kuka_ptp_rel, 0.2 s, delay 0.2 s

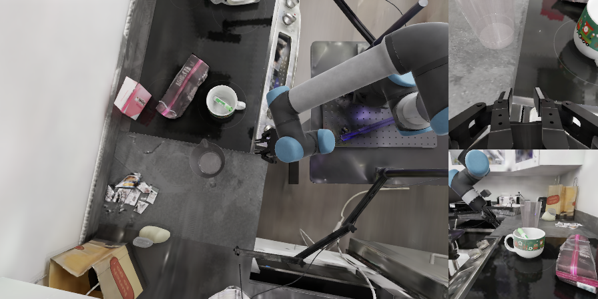R joints -153 -66 113 6 102 -165, 415 307 78, 63 9 -78, 14 -99 0, 29. Camera 523 440 1186, 2 -9 -100, -99 -17 0

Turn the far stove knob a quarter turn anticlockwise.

PTP_REL {A1 -0.59, A2 -0.37, A3 0.95, A4 0.95, A5 -0.16, A6 0.59}
GRIP(29.1)
